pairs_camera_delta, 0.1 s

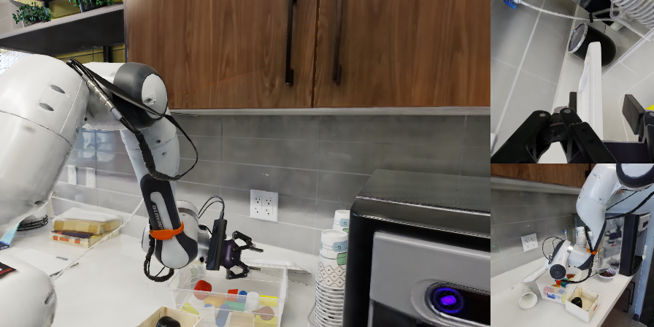R 40 293 894, 92 26 29, -12 90 -41, 49. Camera 545, 3 -99 -11

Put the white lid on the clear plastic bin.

position x=+21 y=+6 z=+5 rotation rx=-0.1 ry=+0.0 rz=+0.1 grip=+1
